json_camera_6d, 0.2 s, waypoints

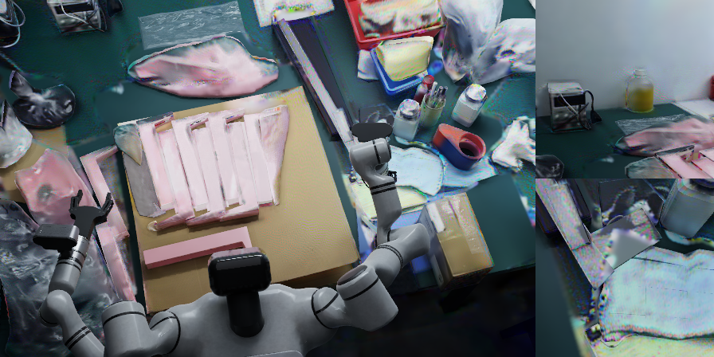R 305 2 1865, 21 18 96, 98 5 -22, 51. L -435 47 1720, 9 -73 68, 100 9 -4, 66. Camera 1809, 0 -44 -90
{"right": {"position": [0.305, 0.002, 1.865], "rotation": [0.083, -0.983, 0.164, 0.975, 0.046, -0.217], "gripper": 0.051}, "left": {"position": [-0.435, 0.047, 1.720], "rotation": [0.035, -0.675, -0.737, 0.995, 0.091, -0.037], "gripper": 0.066}}

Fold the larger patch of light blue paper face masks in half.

{"right": {"position": [0.295, -0.013, 1.888], "rotation": [0.099, -0.987, 0.128, 0.978, 0.072, -0.198], "gripper": 0.050}, "left": {"position": [-0.435, 0.047, 1.720], "rotation": [0.035, -0.675, -0.737, 0.995, 0.091, -0.037], "gripper": 0.066}}
